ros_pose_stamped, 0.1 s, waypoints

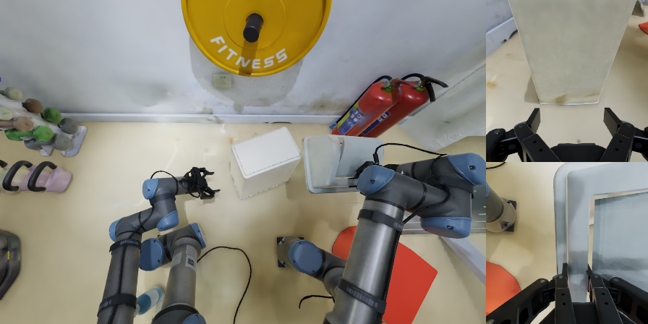R 265 -473 355, 15 31 -94, 98 7 18, 24. L 313 72 162, 28 -71 -64, -93 -37 0, 88. Camera 72 -47 1022, 37 -1 -93, 1 -100 1
right_pose: {position: {x: 0.2645, y: -0.4727, z: 0.3552}, orientation: {x: -0.660, y: -0.731, z: -0.166, w: 0.048}}
right_gripper: {position: 0.0238}
left_pose: {position: {x: 0.3133, y: 0.0723, z: 0.1620}, orientation: {x: 0.752, y: -0.507, z: 0.349, w: 0.237}}
left_gripper: {position: 0.0876}

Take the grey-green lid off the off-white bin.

right_pose: {position: {x: 0.2550, y: -0.5257, z: 0.2757}, orientation: {x: -0.679, y: -0.716, z: -0.155, w: 0.053}}
right_gripper: {position: 0.0003}
left_pose: {position: {x: 0.3131, y: 0.0724, z: 0.1617}, orientation: {x: 0.749, y: -0.508, z: 0.352, w: 0.238}}
